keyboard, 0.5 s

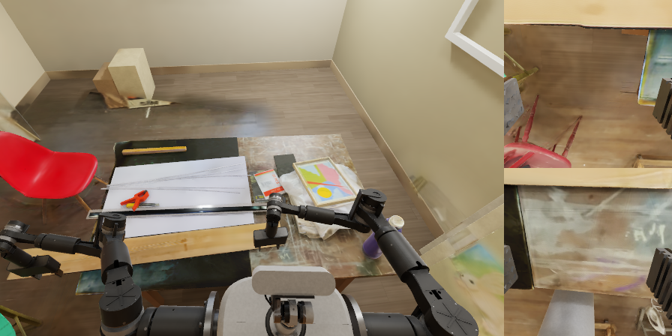R 88 1123 485, 0 100 0, 99 0 14, 79. L -862 1132 361, 0 100 -1, 99 0 13, 79. Camera 1237, 1 76 65, 100 -1 0

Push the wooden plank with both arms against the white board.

esc
